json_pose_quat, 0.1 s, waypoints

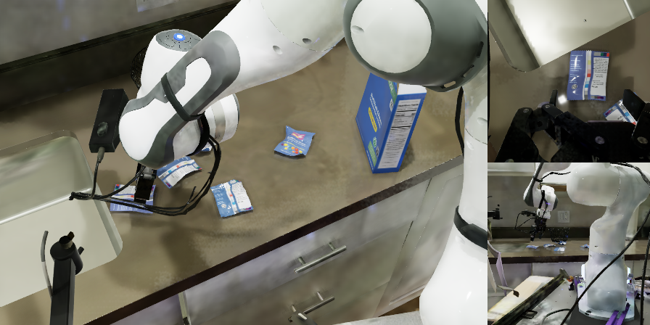R 420 440 57, 4 30 -95, 99 -15 0, 88. Camera -243 352 824, 66 -11 -74, -16 -99 0
{"arm": {"position": [0.420, 0.440, 0.057], "rotation": [0.101, -0.750, -0.644, -0.114], "gripper": 0.088}}

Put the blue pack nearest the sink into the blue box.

{"arm": {"position": [0.428, 0.454, 0.037], "rotation": [0.097, -0.765, -0.625, -0.122]}}
